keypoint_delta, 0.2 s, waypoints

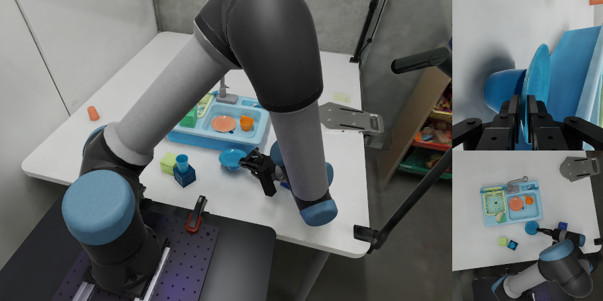R 61 730 670, -68 45 58, -35 -89 29, 6. Camera 792, 0 71 71, 100 0 0

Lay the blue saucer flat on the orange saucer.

R498482491497495502502506498
